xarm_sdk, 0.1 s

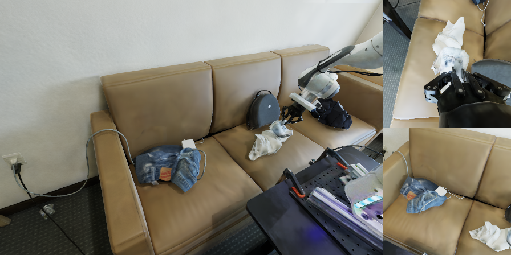R 495 -301 166, 7 46 -89, 98 12 14, 20. Camera 43 607 835, 64 -38 -67, -46 -89 6
arm.set_servo_cartesian([495.5, -301.2, 165.6, 171.2, -26.3, 100.7])
arm.set_gripper_position(194)

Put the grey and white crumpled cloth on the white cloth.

arm.set_servo_cartesian([496.3, -303.9, 165.6, 171.0, -25.9, 100.6])
arm.set_gripper_position(4)
